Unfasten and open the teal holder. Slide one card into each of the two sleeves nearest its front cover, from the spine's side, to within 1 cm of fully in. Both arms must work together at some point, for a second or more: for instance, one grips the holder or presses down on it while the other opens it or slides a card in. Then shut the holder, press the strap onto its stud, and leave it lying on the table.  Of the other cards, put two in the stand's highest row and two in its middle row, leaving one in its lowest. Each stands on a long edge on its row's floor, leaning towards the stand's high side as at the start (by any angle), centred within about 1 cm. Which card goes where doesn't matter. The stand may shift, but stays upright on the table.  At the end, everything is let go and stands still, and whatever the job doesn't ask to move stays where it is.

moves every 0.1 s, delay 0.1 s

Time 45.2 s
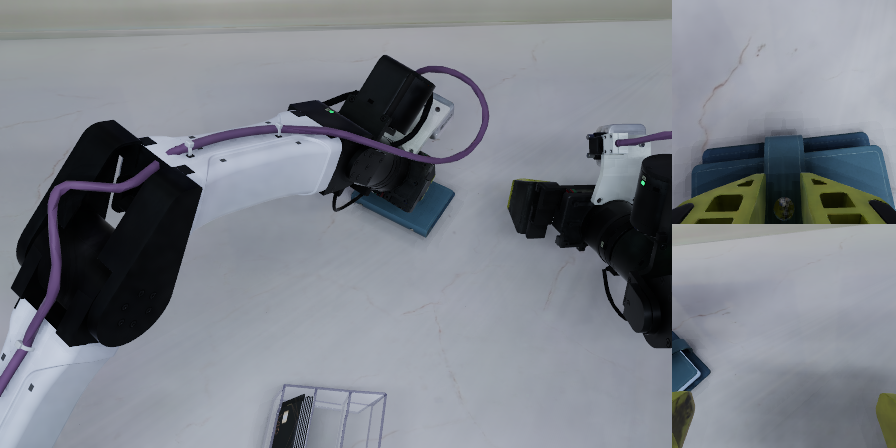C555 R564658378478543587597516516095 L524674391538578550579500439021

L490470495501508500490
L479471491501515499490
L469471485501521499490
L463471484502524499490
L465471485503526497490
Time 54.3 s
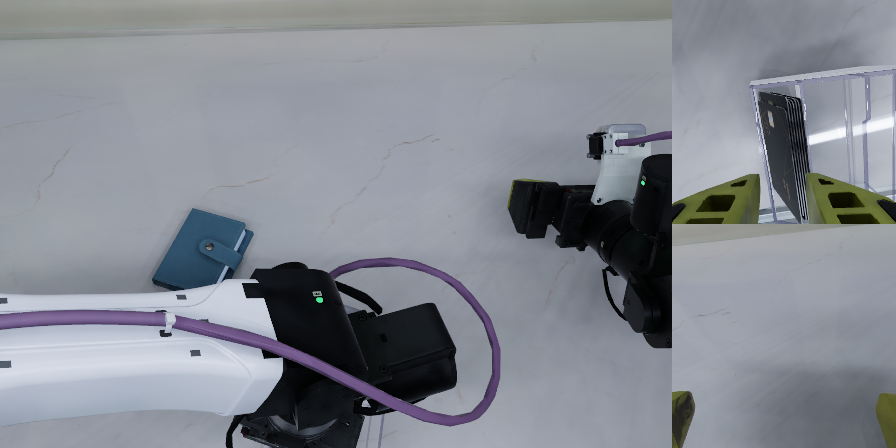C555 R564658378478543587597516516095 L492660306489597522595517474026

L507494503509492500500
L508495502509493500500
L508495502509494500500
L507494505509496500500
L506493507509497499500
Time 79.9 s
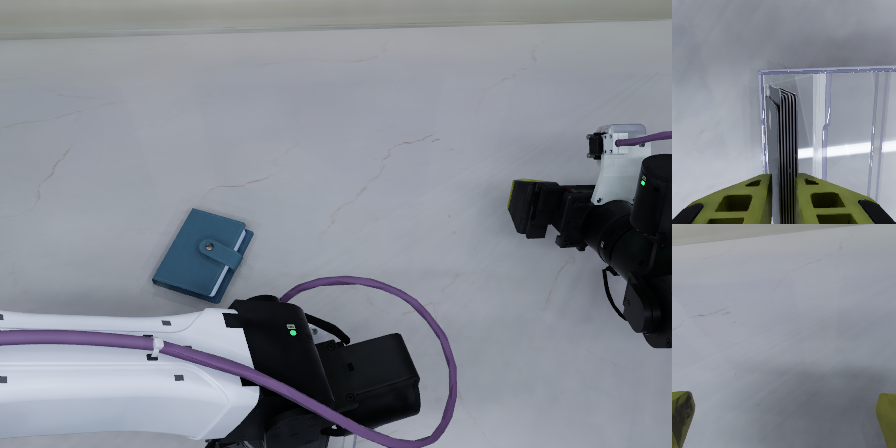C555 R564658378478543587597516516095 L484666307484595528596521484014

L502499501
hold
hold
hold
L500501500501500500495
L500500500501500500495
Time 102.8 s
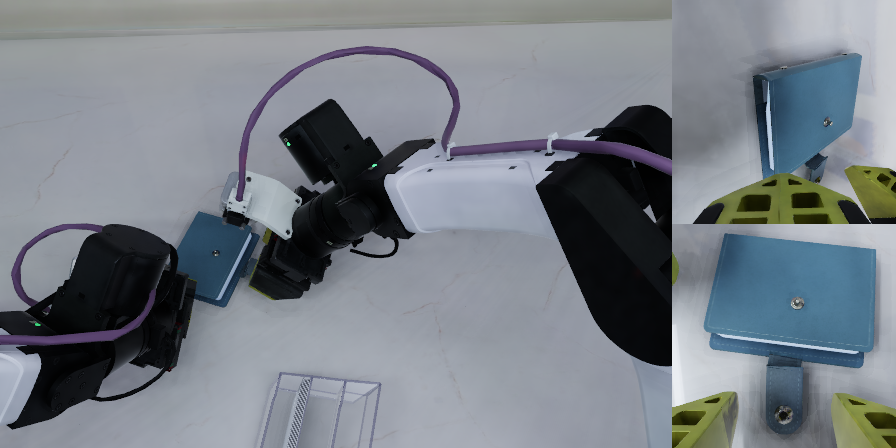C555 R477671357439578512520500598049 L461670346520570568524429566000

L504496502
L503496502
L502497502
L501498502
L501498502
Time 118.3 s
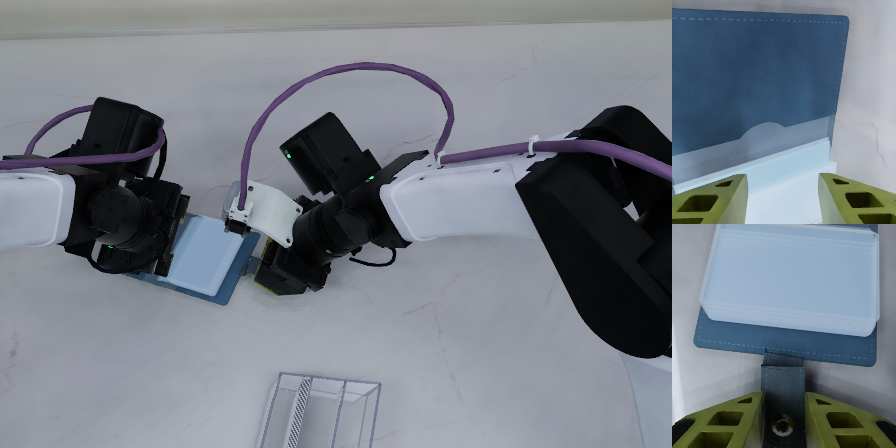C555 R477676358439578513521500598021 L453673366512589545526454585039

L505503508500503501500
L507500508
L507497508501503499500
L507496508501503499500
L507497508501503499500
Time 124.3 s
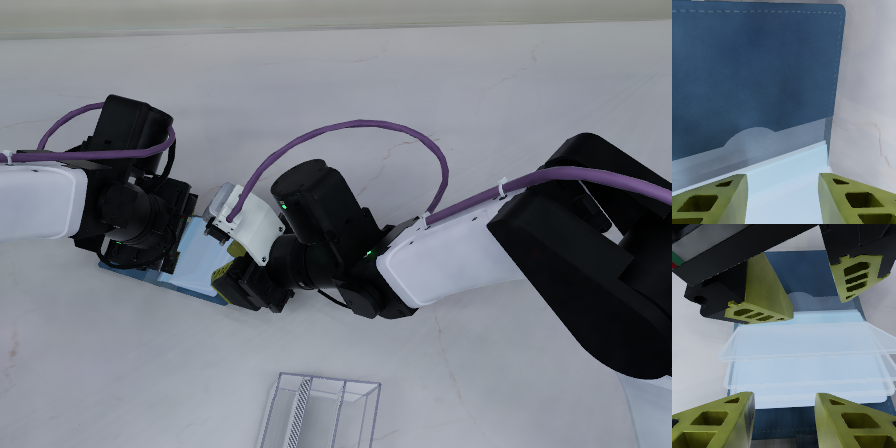C555 R466671356424557531537499593032 L454674368512589544528454584039

R488494506
R485492507502499502500
R483490508502498503500 L500501498
R484486508503499503500 L501501497
R486486507503499504500 L502502496
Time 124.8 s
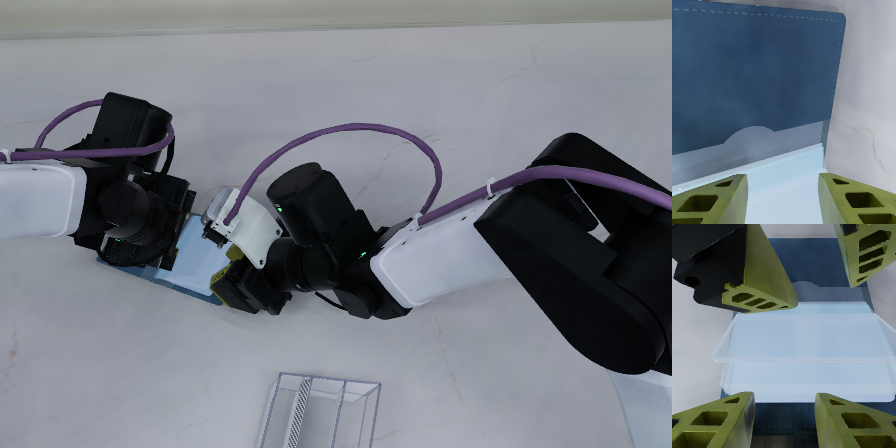C555 R466673357424558530537500593032 L453674369511588545528453584039

R487485506503499504500 L502502495
R487485506503499504500 L502502495
R487485506503499504500 L502502495
R487485506503499504500 L502502495
R487486506503499504500 L502502495
R488486506503499504500 L502502495
R488486506503499504500 L502502495
R488486505503499504500 L502502495
R488486505503499504500 L502502495
R488486506503499504500 L502502496
R488486505503499504500 L502502496
R488486506503499504500 L502502496
R488486505503499504500 L502502497
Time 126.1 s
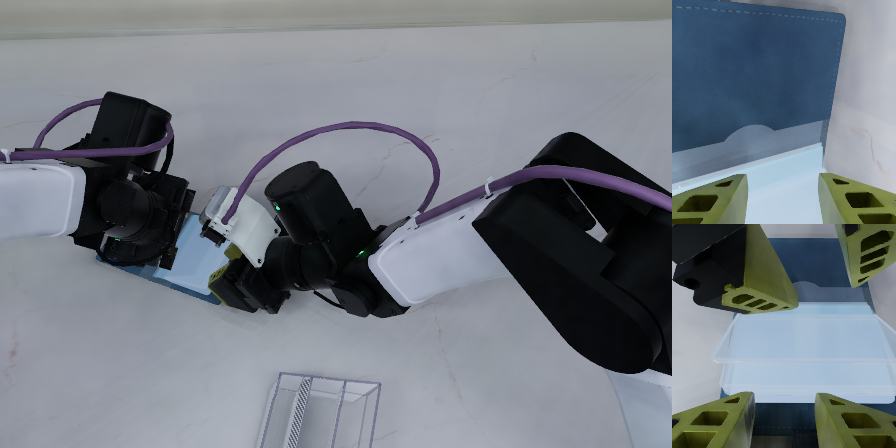C555 R465673357424558530537500593032 L453674369511588546528453584039

R488486506503499504500 L502501497
R488486505503499504500 L502502497
R488486505503499504500 L502502497
R488486505503499504500 L502502497
R488486506503499504500 L502502497
R488486505503499504500 L502502497
R488486505503499504500 L502502497
R488486505503499504500 L502502497
R492487504503499503500 L502501497
R496489503502499502500 L502501497
R501491501 L502501497
R505492500502499501500 L502502497
R509490498 L502502497
R512488497502500500500 L502502497
R516483496502500500500 L502501498
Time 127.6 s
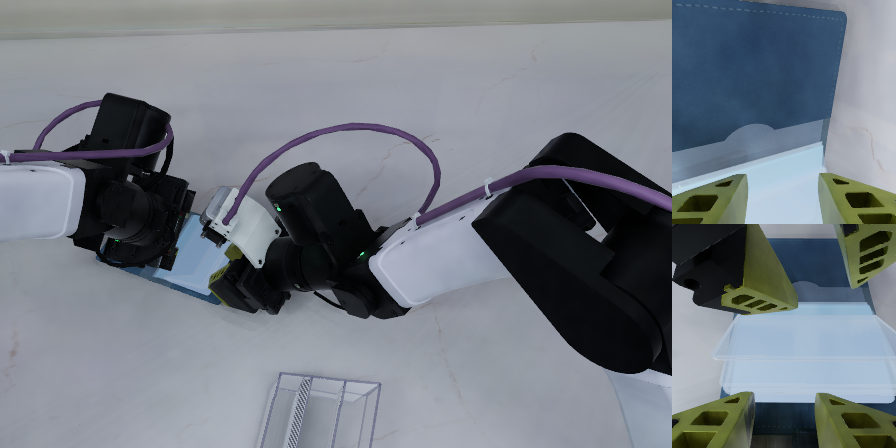C555 R466673357424557530537500593032 L453674369512588546528453584039

R519480495502500500500
R516480497 L498501499
R512481500 L498501500
R508483501 L498501500
R508486501 L498501500
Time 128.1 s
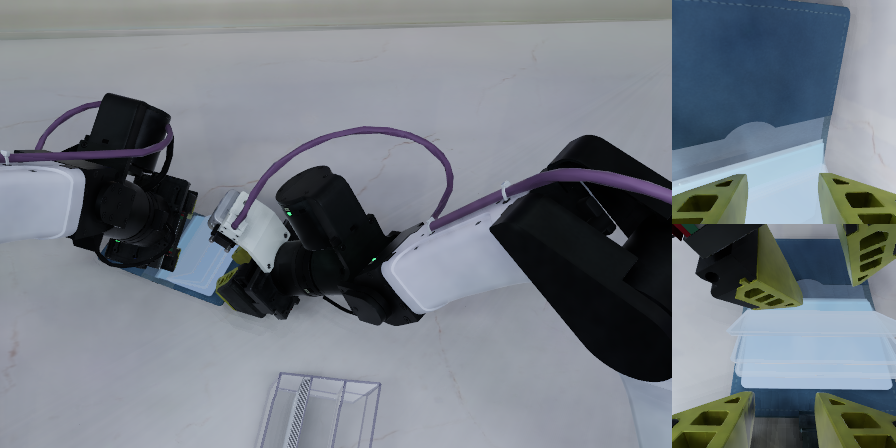C555 R468672355424557531537500593032 L454674369514588545528453584039

R508486501 L498501499
R508486501 L498501500
R507487501 L498501500
R506492501 L498501500
R505499500 L498501500
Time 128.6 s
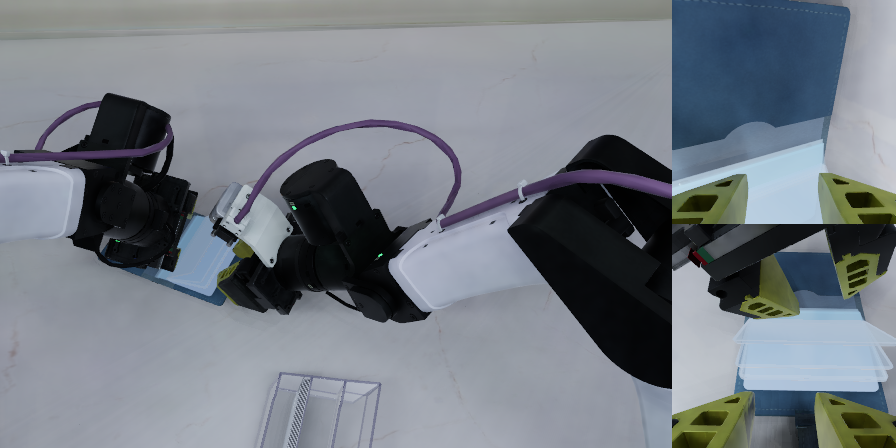C555 R469668355423555532537498593032 L454674369514588545528453584039

R503505498 L498501500
R501505497 L498501500
R499502498 L498501500
R499501499 L498501500
L498501500
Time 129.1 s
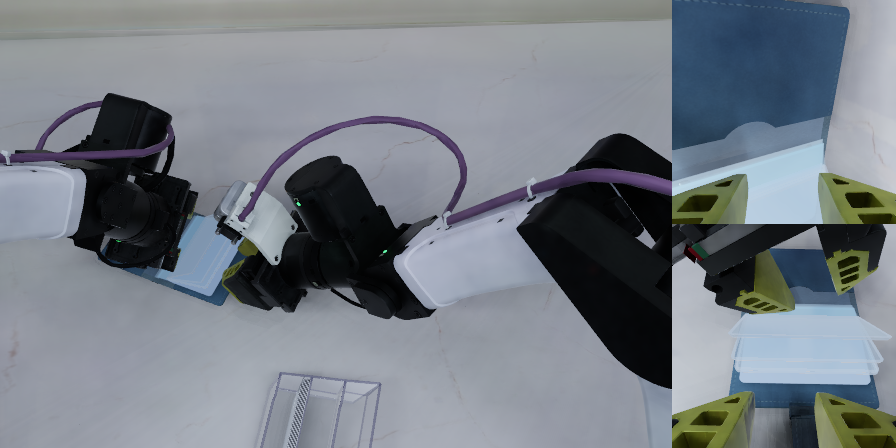C555 R470668355424557532537498593032 L454674369513588545528453584039

hold
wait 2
R497498502500501502500
R494495504499502503500
R491493506498503504500
R488491508498503505500
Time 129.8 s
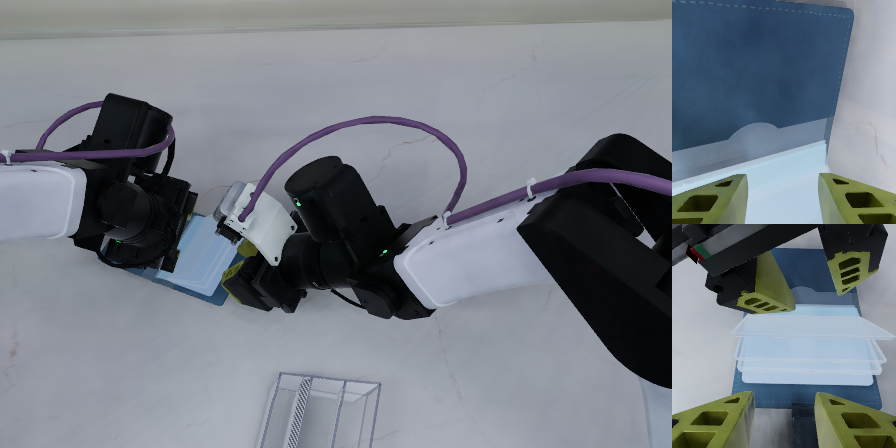C555 R470668355424557531537498593032 L454674369513589545528454584039

R486490509499503505500
R484491509499502505500
R486495508499502504500
R489499506499502503500
R491503505
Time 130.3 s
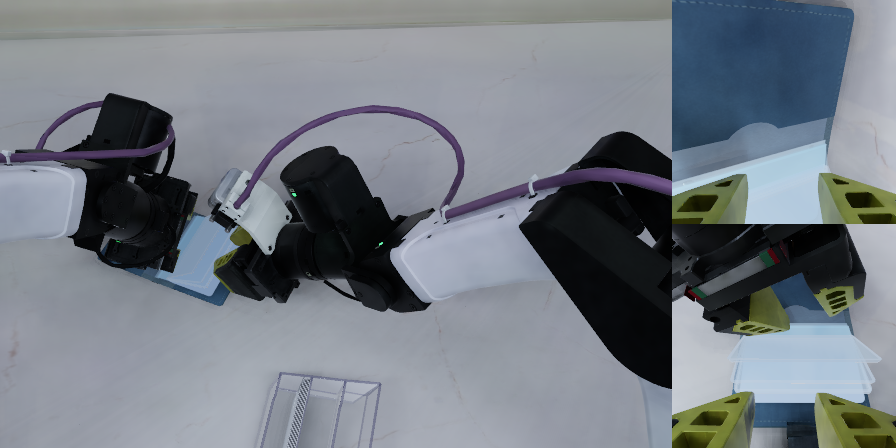C555 R468665357422554532538499592032 L454674369513589545528454584039

R492504505
R493504505
R492504505
R494503504
R495499503
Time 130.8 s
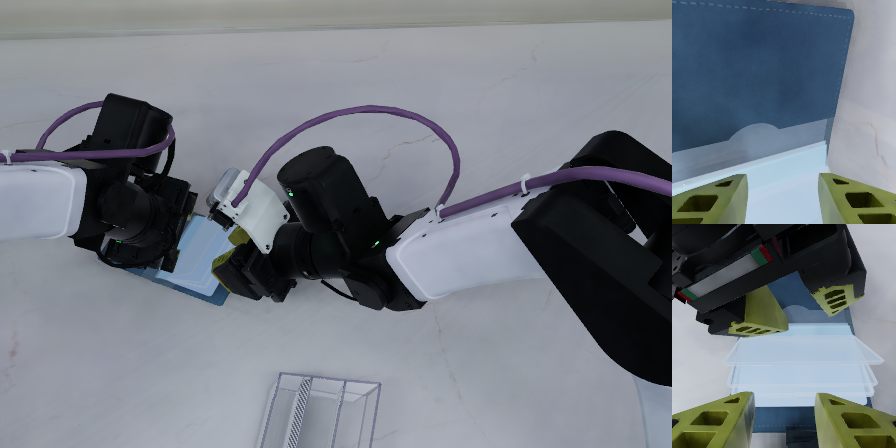C555 R467666357423555532539501592032 L454674369512589545528454584039

R496496502
R496495502
R497498501
hold
hold
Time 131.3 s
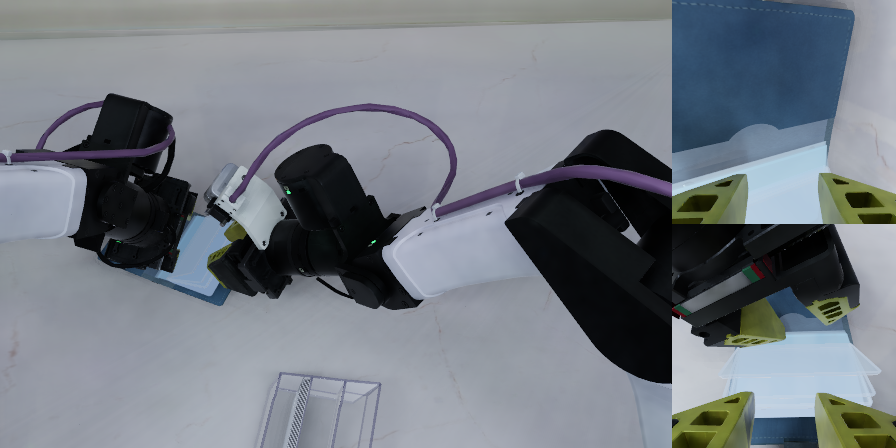C555 R466665358422553533540502592032 L454674369512589545528454584039

hold
hold
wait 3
R499502501
R497504501
R496505502499499499500
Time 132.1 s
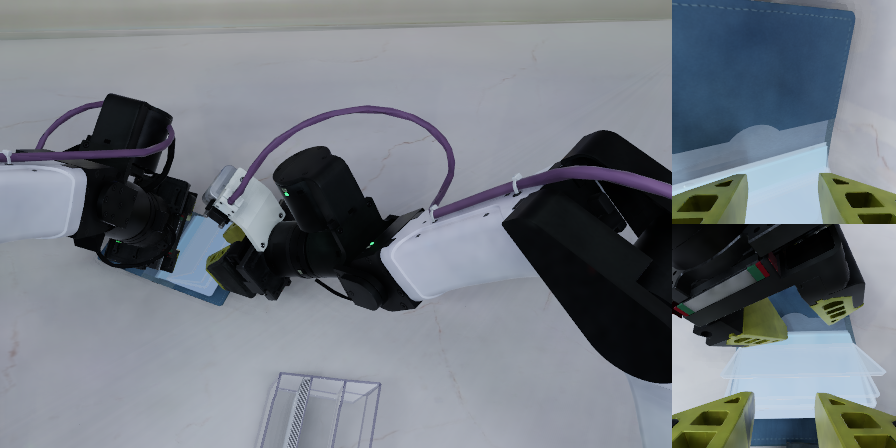C555 R466666358422553533539502592032 L454674369512589545528454584039

R495504502
R495503502
R495505501
R496507500
R496507501
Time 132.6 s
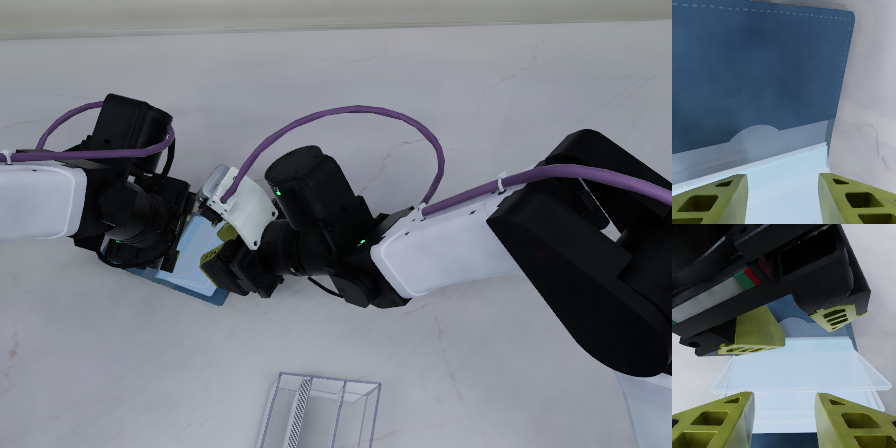C555 R464667359422553533539501592032 L454674369512589545528454584039

R494508501
R493511501
R496514499498499498500 L502499500
R500516497497499497500 L503499500
R501517496497499497500 L503499499
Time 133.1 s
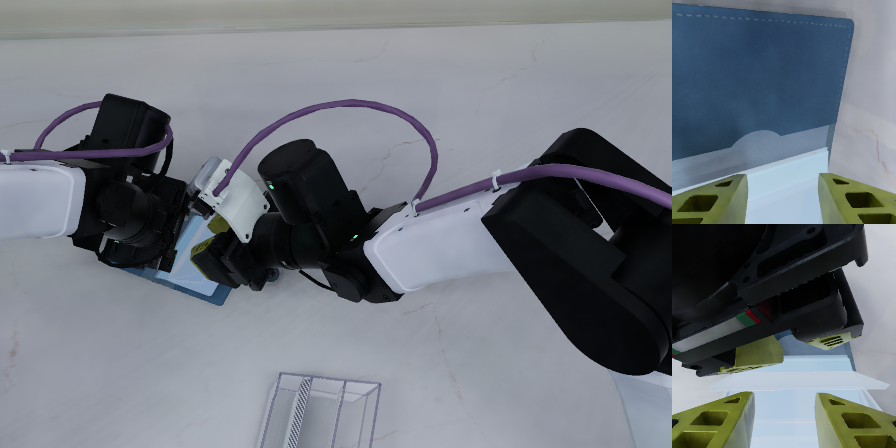C555 R461665361420550533539501592032 L453674369511589545528454584039

R501517496497499496500 L503499499
R501517497497499496500 L503499499
R501517497497500496500 L503499499
R501517497497500496500 L503499499
R502517496497499496500 L503499499
R501517496497499496500 L503499499
R501517496497499496500 L503499499
R502517496497500496500 L503499499
R502517496497499496500 L503499499
R501517496497499496500 L503499499
R502511496497500497500 L503499499
R502505496498500498500 L502499499
R503502495 L502499499
R505499495498500499500 L502499499
R507498494 L502499499
R509497493 L502499499
R512499492 L502499499
R514501491498501498500 L502499499
R514502492498501497500
R513500493
R511496494 L498499501
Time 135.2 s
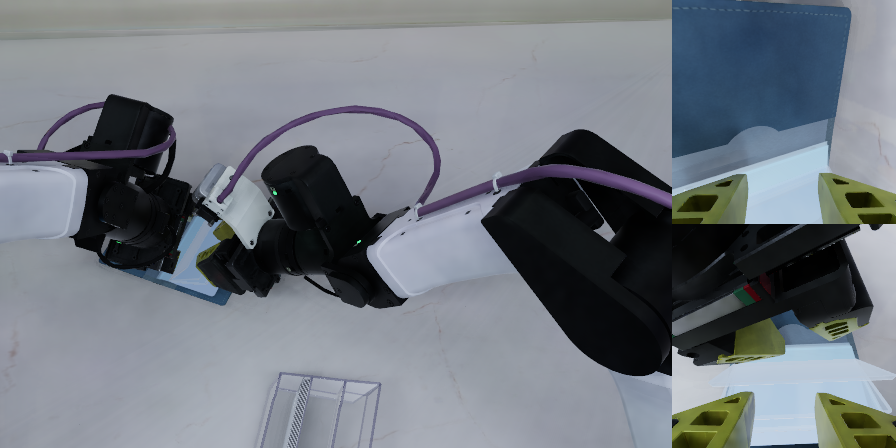C555 R463667360421552533539501592032 L454674368512589544529454584039

R510496494 L498499501
R509494495 L498499501
R508493496 L498499501
R508493496 L498499501
R508492496 L498499501
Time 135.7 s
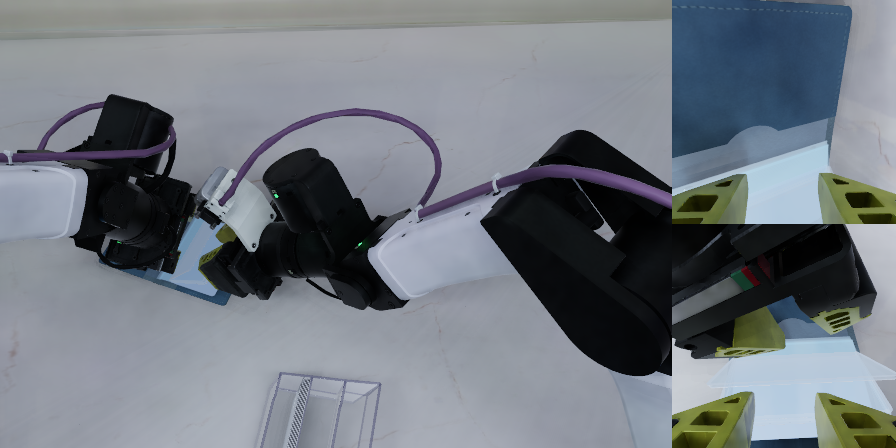C555 R464668359422553533540501592032 L454674368513589544529454584039

R507492497 L497499501
R504492499 L496499501
R503496500 L496499502
R503502499 L496499501
R503505499 L496499501
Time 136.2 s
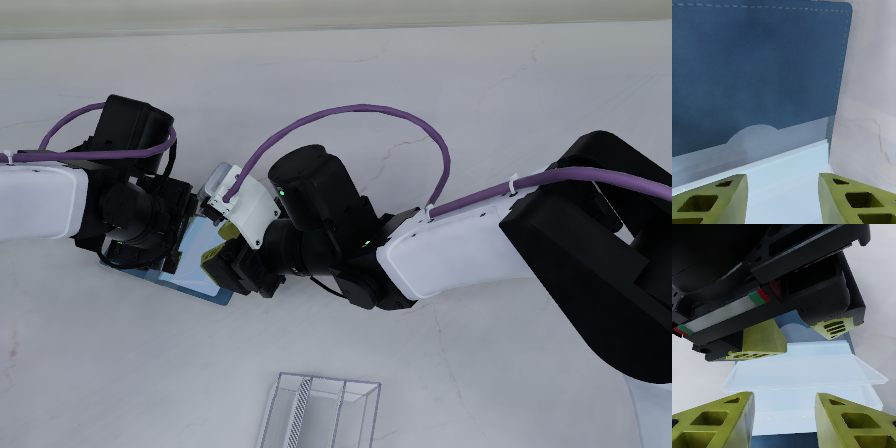C555 R465665358421552533540501592032 L455674368514589544529454584039

R502504499 L496499501
L497499501
L497499501
L497499501
R500501500 L497499502
R500502500 L497499502
R500504500499499499500 L497499502
R500504499 L497499502
R499504499 L497499502
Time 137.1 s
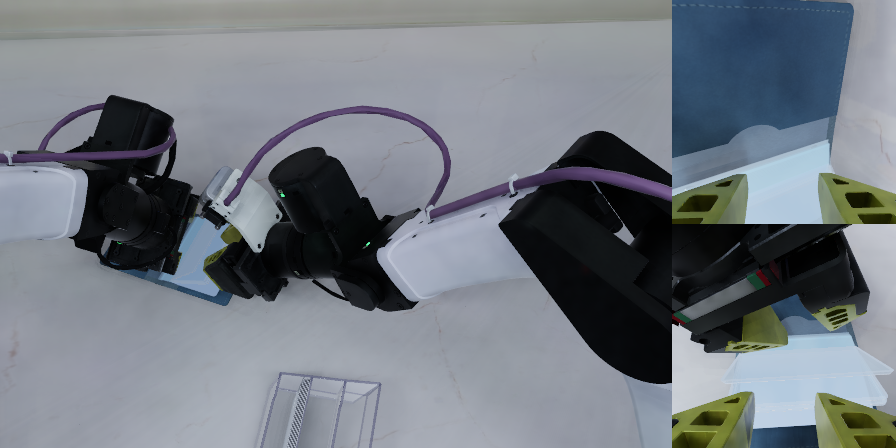C555 R465666358422554533540501592032 L455675368513589544528454584039

R499503499 L498499502
R498503500 L498499502
R498502500 L498499501
R498502500 L498499501
R498502500
R498502500
R498502500
R498502500
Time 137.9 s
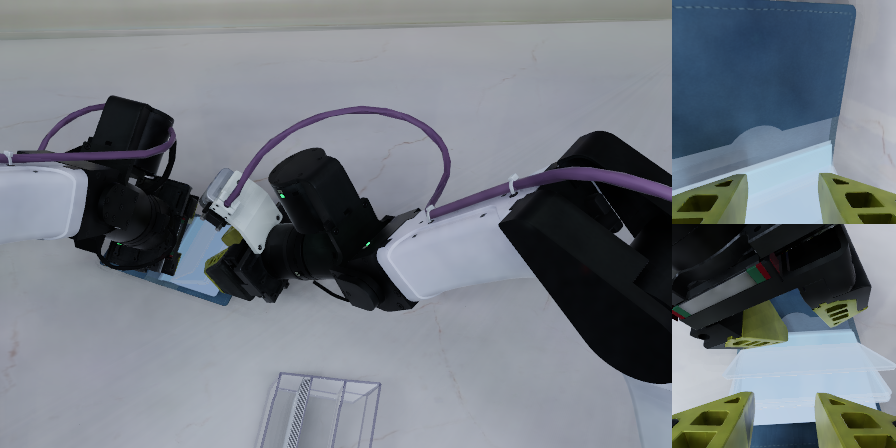C555 R465666357422554532539502592032 L454675368513589543529455584039

R499501501
R499502501
R499502501
R499501502
R498502502
R496503502
R496505502
R495506502
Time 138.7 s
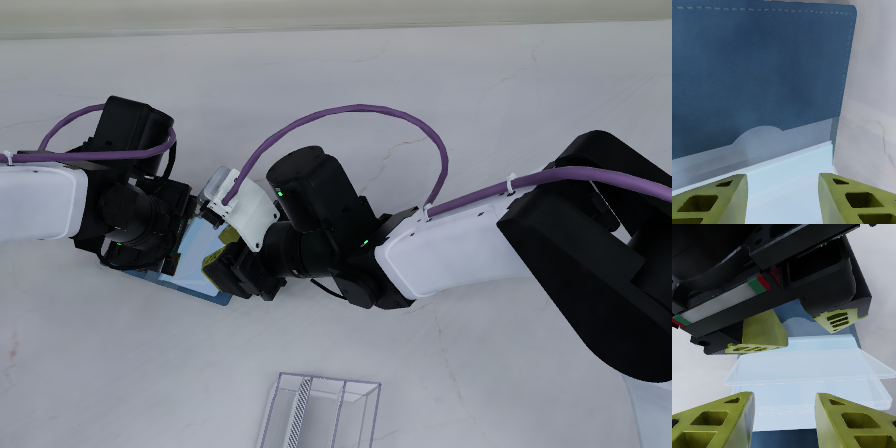C555 R464666358422554532539502592032 L454675368513589543529455585039

R495506502
R494506503
R494506503
R494505503
R496503502
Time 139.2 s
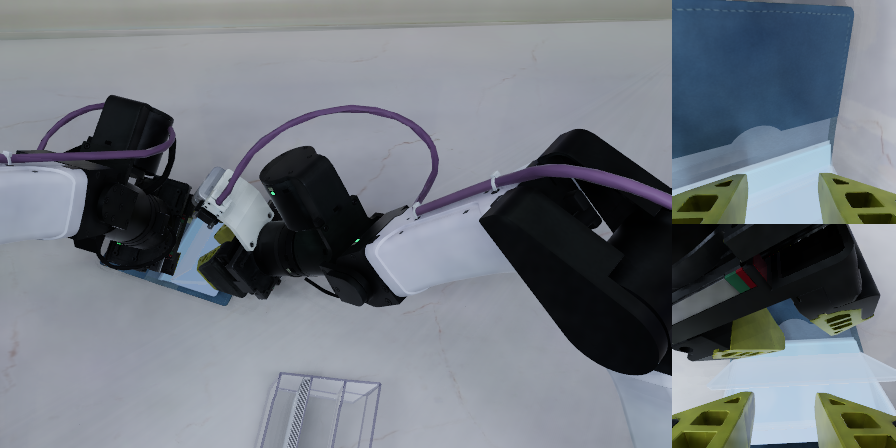C555 R463668359422554532539502592032 L454674368513589544529455584039

R497502501
R498502500
R499502500
R499502499
R499502499
R499502499
R499502499
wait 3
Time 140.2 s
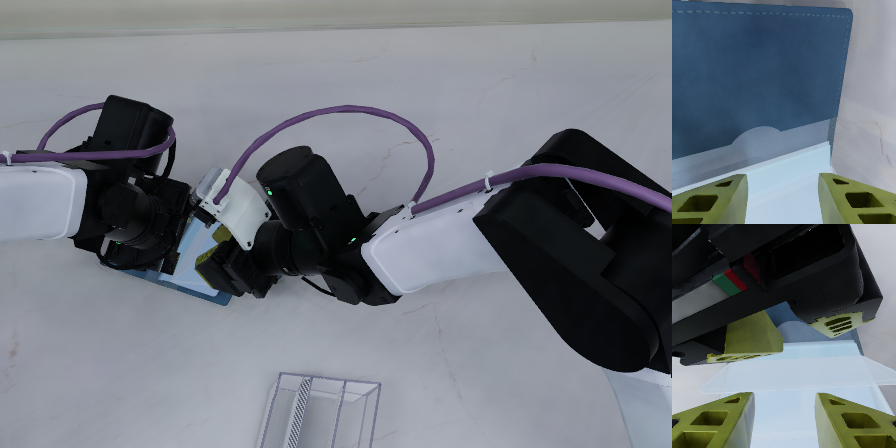C555 R462669360422554532539502592032 L454674368512589544529454584039

hold
hold
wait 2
L501489501
L501479501
L501468501
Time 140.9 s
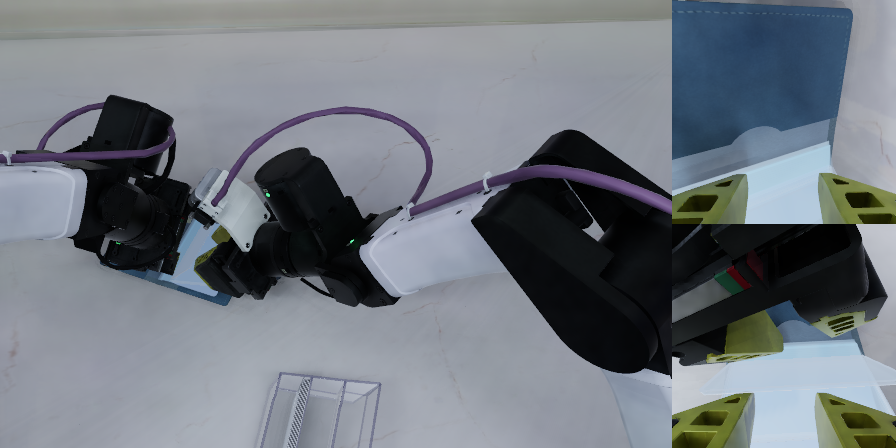C555 R462669360423555532539501592032 L454674368512589543529455585039

L501458504
R500498501 L501459491502502499500
R500498501 L500465475501504499500
R500499501 L500476469499505499500
R500499501 L500483463498507499500
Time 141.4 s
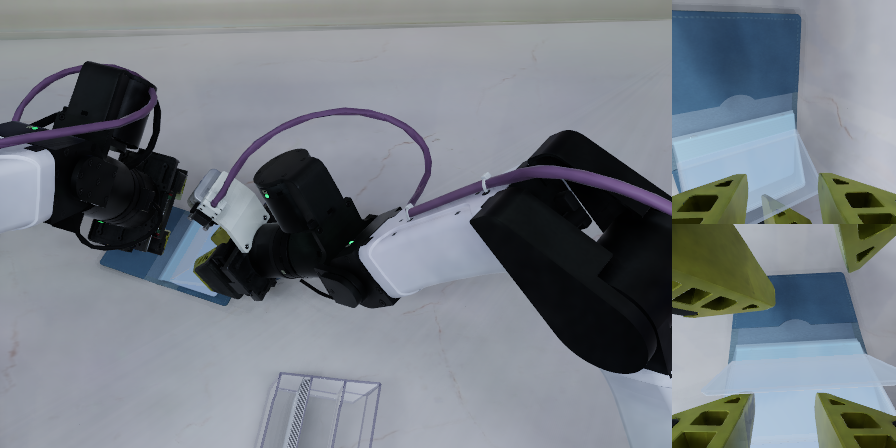C555 R462669359423555532539502592032 L454660366514587547528451582039

L502487459497508499500
R500498501 L503490462497508500500
L506487461498512498500
L508488459499515497500
L508493458499516497500
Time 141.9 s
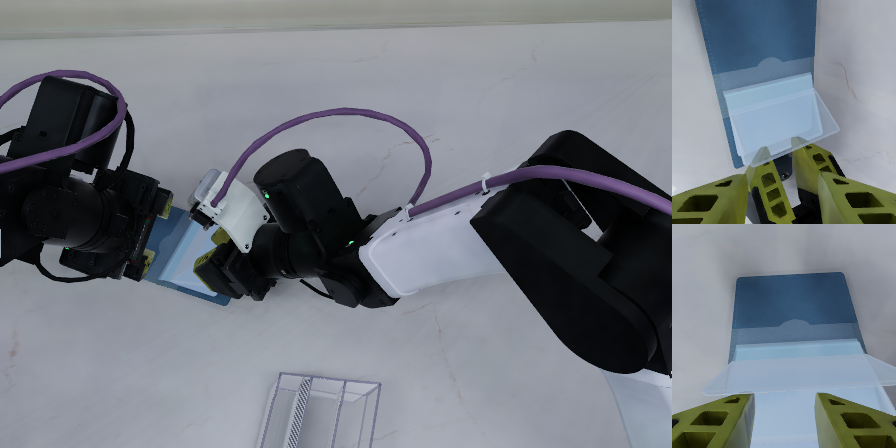C555 R462669359423555532539502592032 L454653353519586547533449579039

R494495504501501500500 L513496460500520496500
R487491507502503499500 L518499464501524495500
R480491509501503498500 L522501465502527494500
R478497507500502497500 L524501464503528493500
R480508506498502496500 L526499465504529493500
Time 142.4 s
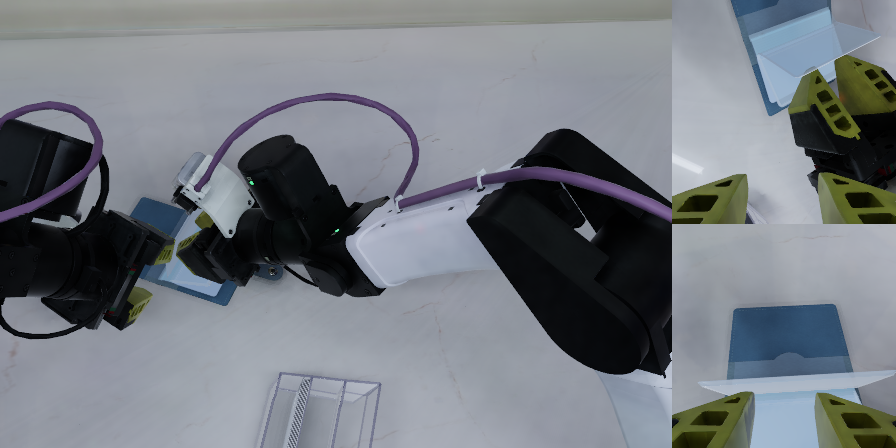C555 R456664362421551535540500592032 L457651339534583543547445569039

R482516506497502495500 L526497466505530492500
R484521506496502494500 L527496467505530492500
R484520505497501495500 L526496467505530491500
R488518503497501496500 L526496467505530491500
R491517502498501496500 L526496466506530491500
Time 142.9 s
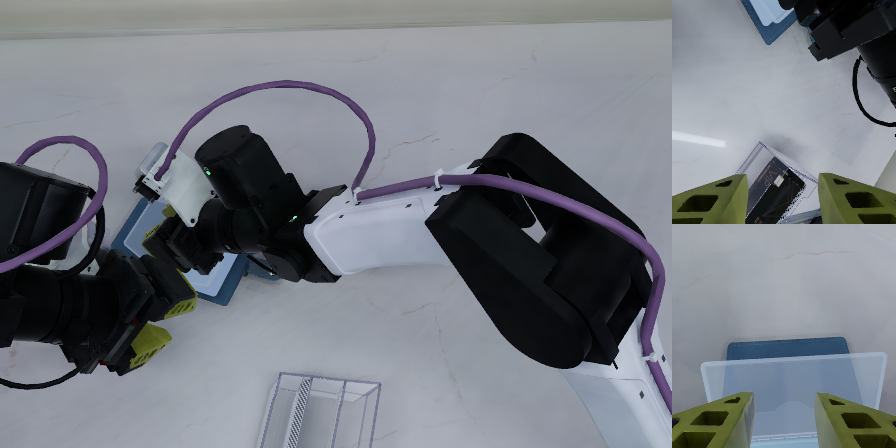C555 R447666366422552535540500592032 L465651327553578533561438549039

R500507498498501496500 L526496466506530490500
R506497495498501496500 L526495466506530490500
R520490489498501497500 L529494473506527490500
R533484485 L533493480506526490500
R539478482 L533493486505522491500
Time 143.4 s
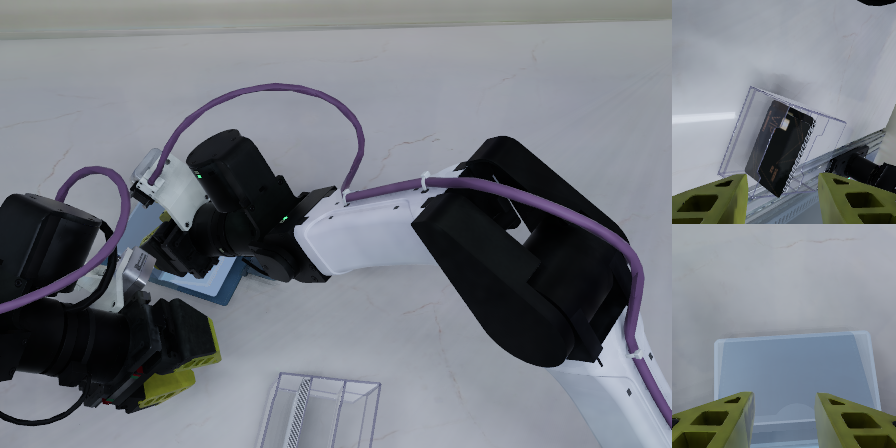C555 R447669365424555533540501591032 L473651315568572517568431525039

R542472485 L535495490505521491500
R542471487503500503500 L539493492506521491500
R541476490504500503500 L539491494506520490500
R541481489504500503500 L541489496507519489500
R540483487505498504500 L543485499508519488500
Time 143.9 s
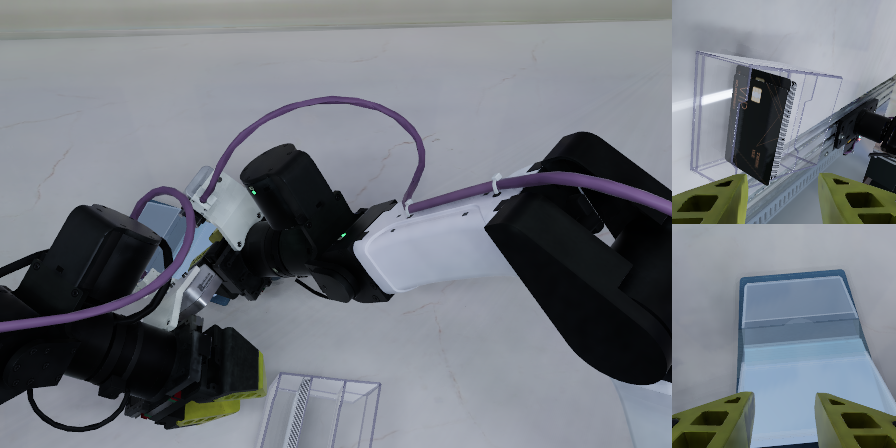C555 R463667358426559533543502590032 L484654309573568500568427508039

R538484485505497504500 L543483499508519488500
R539484486505497504500 L536488498507514489500
R537483486506497504500 L527494495506509491500
R535484486506497504500 L521498494504506493500
R524484490506497504500 L515502495502503495500
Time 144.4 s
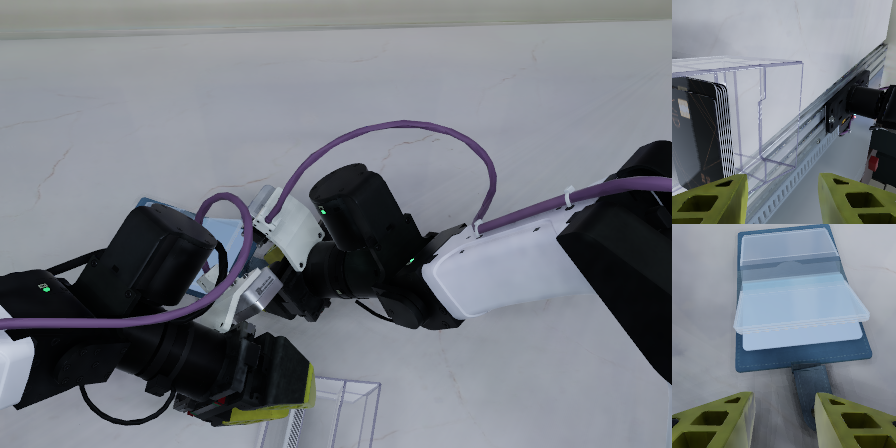C555 R479668352427560533544503590032 L495653307577563492563422492039

R520485492506497504500 L510503498500501497500
R519486492505497504500 L507501501
R521487491505497503500 L506500502
R519487492505497503500 L505501501
R515487493505497503500 L505501501
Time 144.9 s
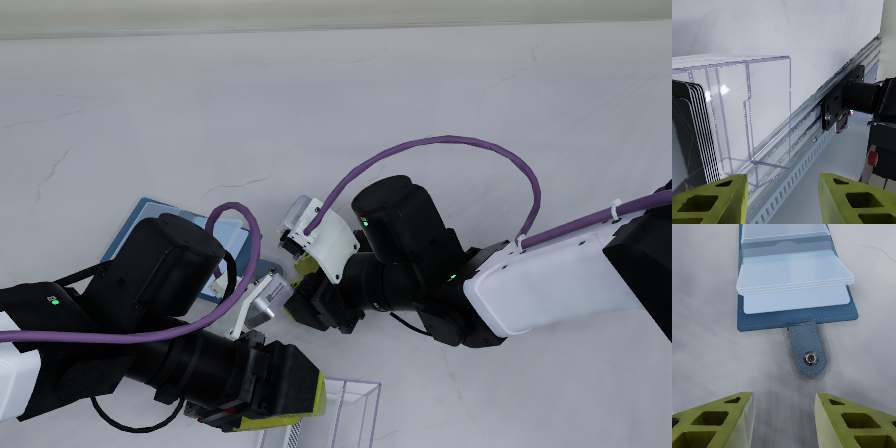C555 R487668349426559534544503590032 L497653306579561492561421490039

R513488493505497503500 L504501501
R512489493504497503500 L503501500
R513489494504497502500
R513489494504497502500
R512489494504497502500
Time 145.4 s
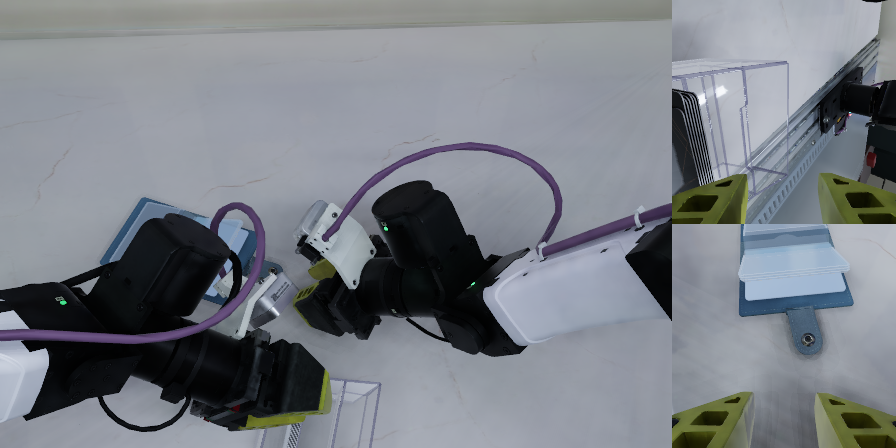C555 R490667348426558534543503590032 L498654307579561492560421490039

R509490494504497502500
R506491495504497502500
R505490496504497502500
R505490496504497502500
R505491496504497502500
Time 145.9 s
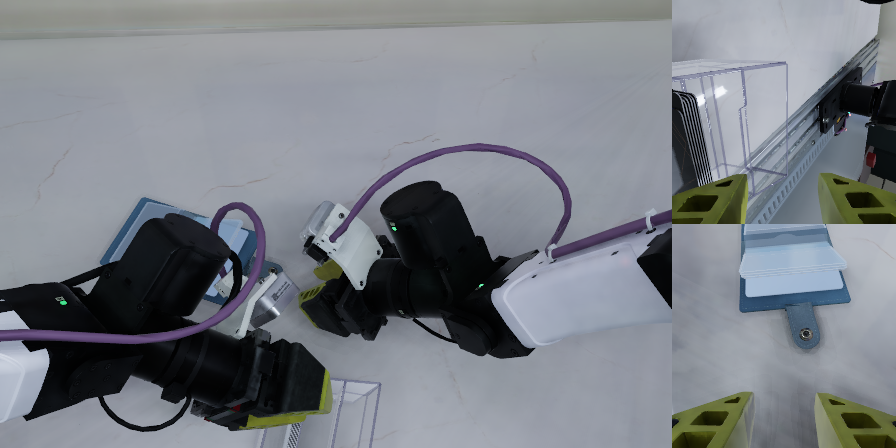C555 R492667347425557534543502590032 L498654307579561492560420490039

R504491497503498502500
R502494499502499501500
R501498499
hold
hold
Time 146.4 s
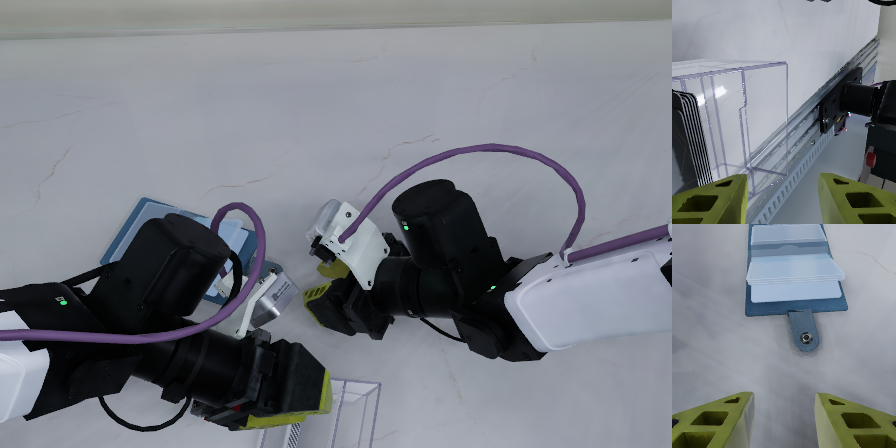C555 R493664347424555534541500591032 L498654307579561492560420490039

hold
hold
hold
L501504500499501501461
L502508500499502502461
L503511500499502503483
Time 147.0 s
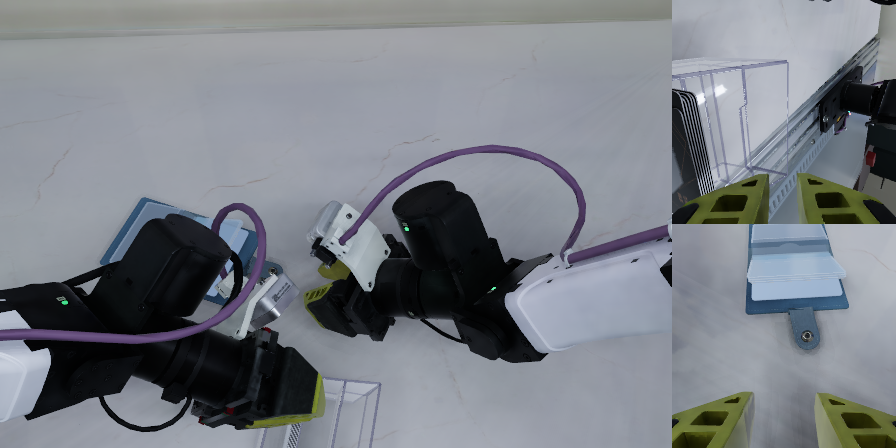C555 R493665346424555534541500591032 L498655306579561491560421491009

L504509501500503502500
L506507503501504502500
L507506504502504501500
L506502505503504500500
L504498506505503499500
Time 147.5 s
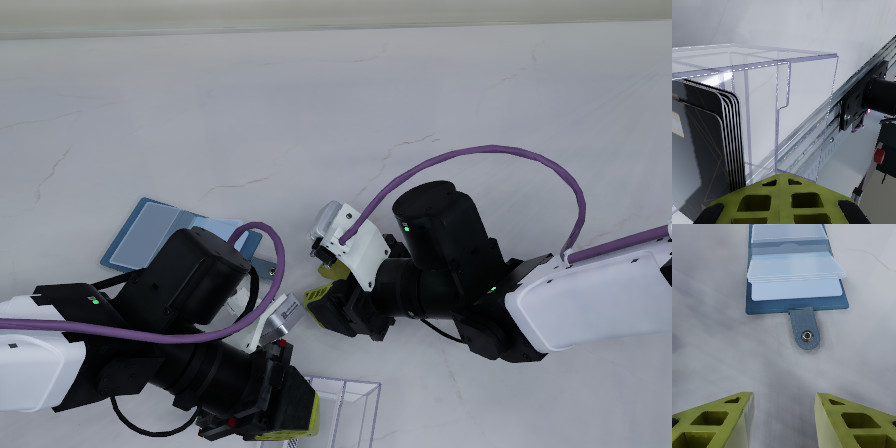C555 R493665346424555534541500591032 L498662305574565485565424495000

L500497508505502499500
L497499508505501499500
L495501509505500499500
L492503508505500500500
L490505508504500501500
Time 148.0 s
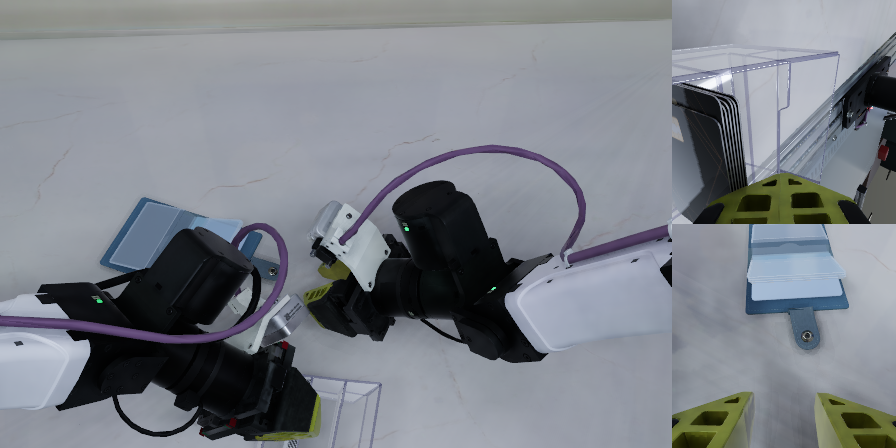C555 R493665346424555534541500591032 L498662305574565485565424492000

L488507508504499501500
L486508507504498502500
L484508507504497502500
L480506508505495503500
L476505509506494503500
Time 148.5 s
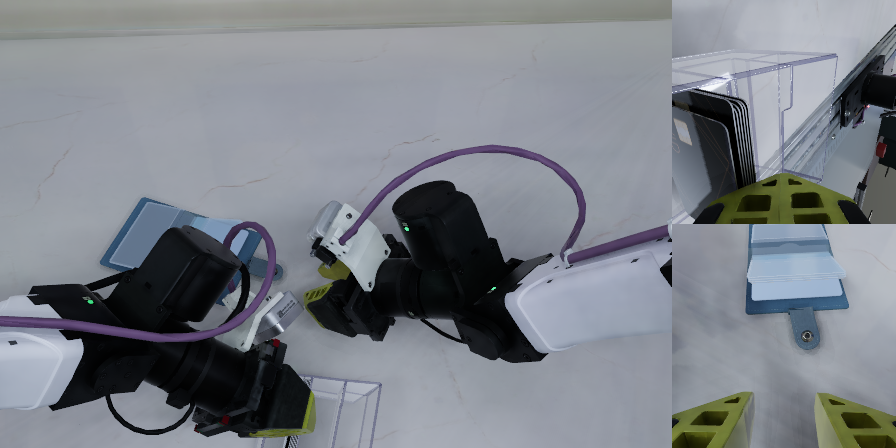C555 R493665346424555534541500591032 L496662306577563485562422490000

L474505509506493503500
L474506509507493503500
L479500508507494502500
L484494507507494501500
L489484507507494498500
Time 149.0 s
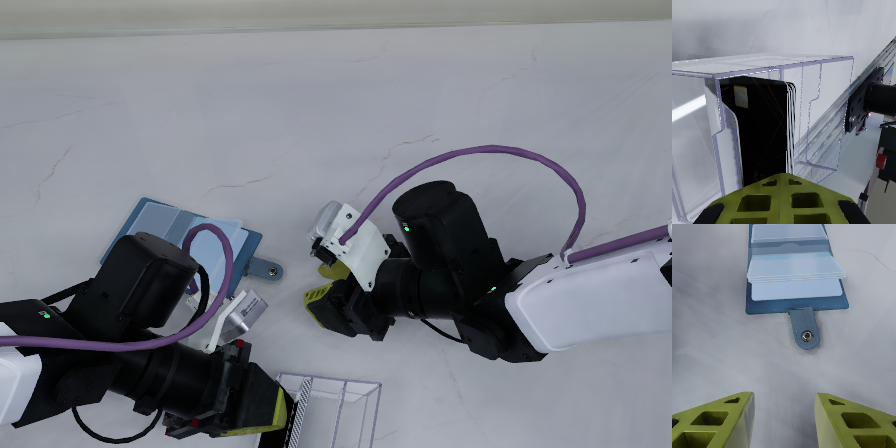C555 R493665346424555534541500591032 L490662307578562493562422491000

L492477507507493496500
L493483507505493498500
L494492506502494500500
L494501505500495502500
L494503505500495503500
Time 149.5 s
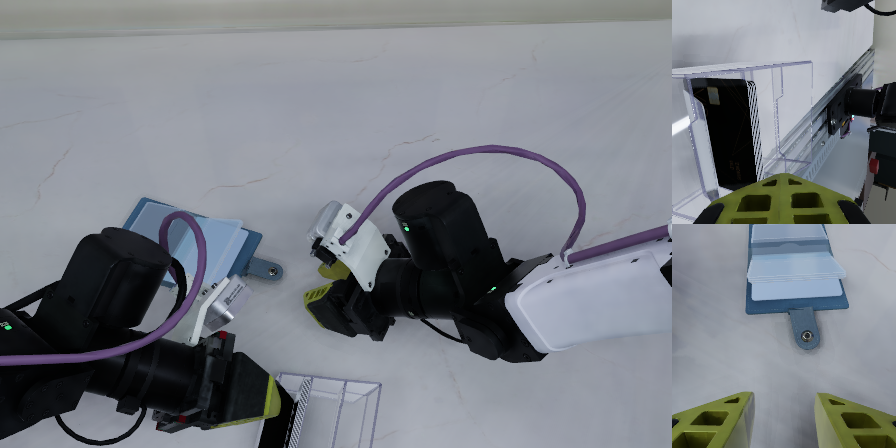C555 R493665346424555534541500591032 L489655308582558499557419488000

L494503506501496503500
L494502506501496503500
L495501505501496502500
L496500504501497501500
L498499503
